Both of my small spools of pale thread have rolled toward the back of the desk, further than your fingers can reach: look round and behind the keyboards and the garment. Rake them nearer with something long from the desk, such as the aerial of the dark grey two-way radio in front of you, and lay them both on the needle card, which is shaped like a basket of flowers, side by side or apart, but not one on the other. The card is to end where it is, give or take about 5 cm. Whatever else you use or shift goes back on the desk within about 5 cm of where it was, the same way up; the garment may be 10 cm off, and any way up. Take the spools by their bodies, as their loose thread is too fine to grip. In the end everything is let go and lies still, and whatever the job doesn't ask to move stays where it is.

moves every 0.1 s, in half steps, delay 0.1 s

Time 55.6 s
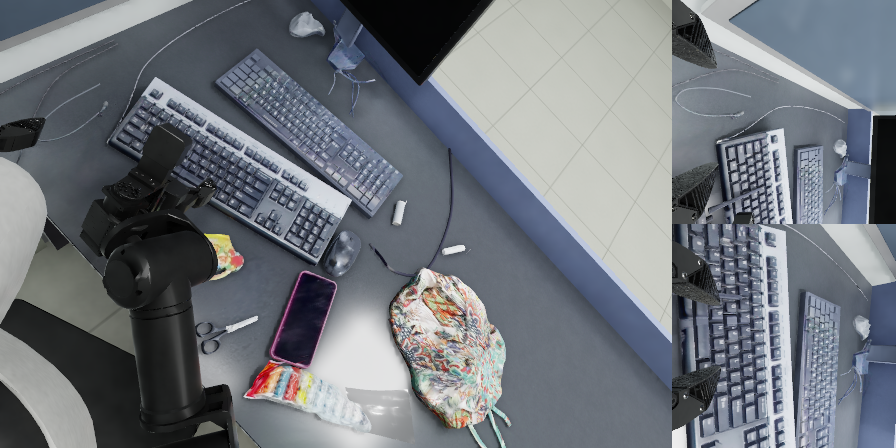C561 R505696351536563569588501453064e509666229 L441672354545558568583500445092e361657259

R618486564511498486500e523494524
R621484561510498484500e524492526
R627484554507498483500e527490527
R628486547504496485500e527490527
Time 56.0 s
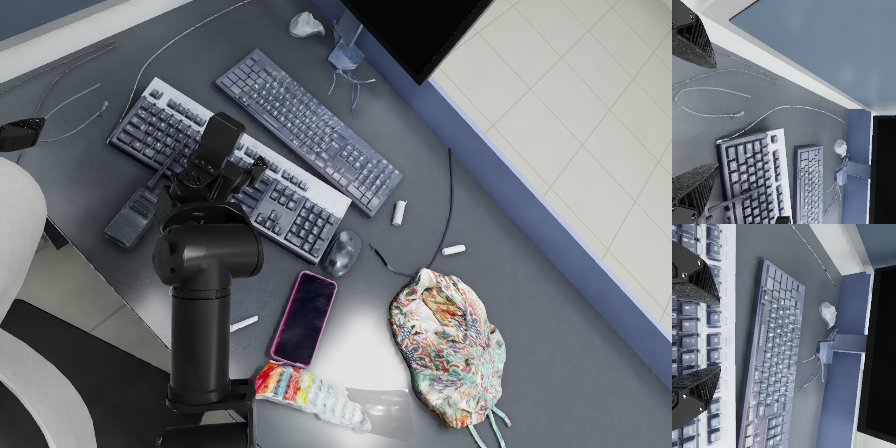C561 R527693364540553575589495455064e513665233 L441672354545558568583500445092e361657259

R632486538502496486500e527488527
R634486528500496487500e528488524
R631492518497494488500e528488524
R631492509496496491500e526486525
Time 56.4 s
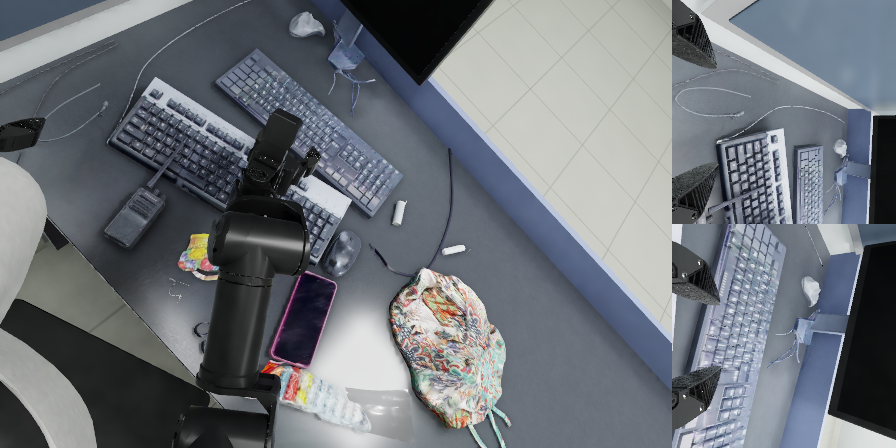C561 R552691371541548577591487460064e519662238 L441672354545558568583500445092e361657259

R629496499492498493500e526484525
R624500488489498496500e528484524
R617502480488496499500e527484523
R611506472489498501500e526484521
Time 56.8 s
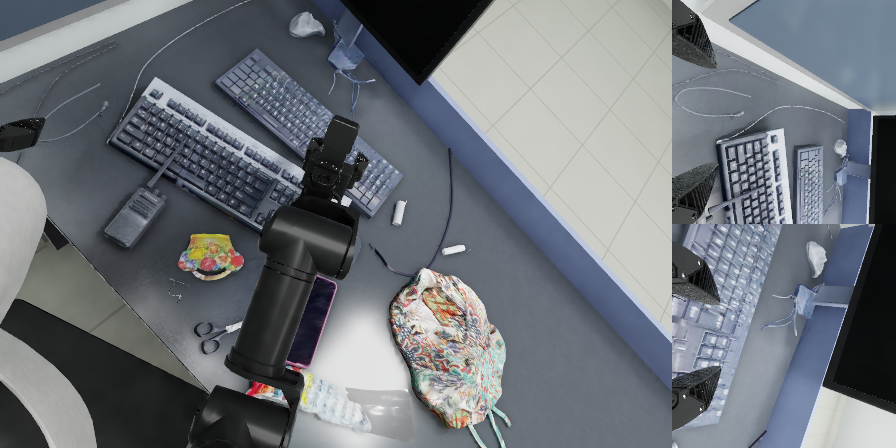C561 R577690371540551576592481465064e524660243 L441672354545558568583500445092e361657259

R602510463488500503500e523484520
R592512457487498506500e523484520
R584510454487500509500e522482518
R574512450487500511500e522482518
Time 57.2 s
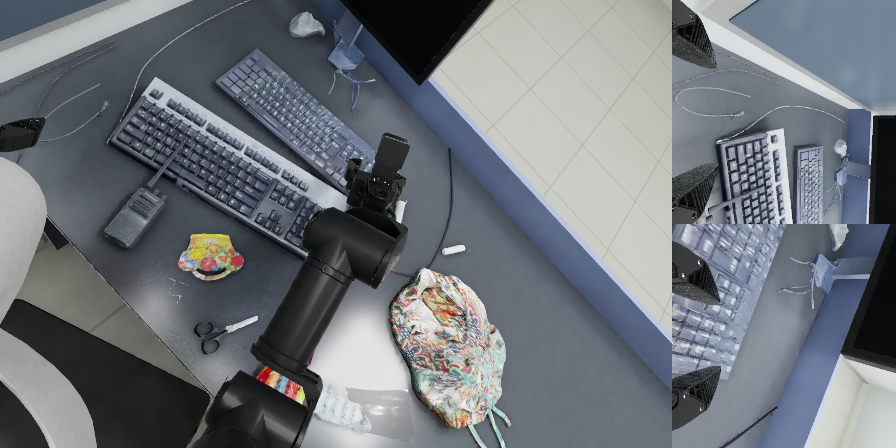C561 R596693363536559572593480469064e528657246 L441672354545558568583500445092e361657259

R563510451488500512500e521484516
R555514449489502514500e518484514
R545510451492502515500e518486514
R533512455492502515500e514488511
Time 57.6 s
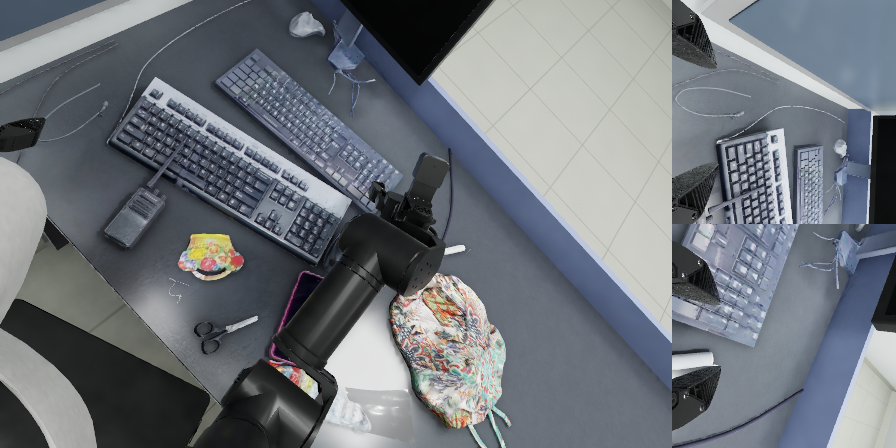C561 R607696353530568567595487471064e532653249 L441672354545558568583500445092e361657259

R528510457492502515500e514488511
R519508462494500514500e512488510
R517506467495502513500e510490506
R511506472496502511500e509492505
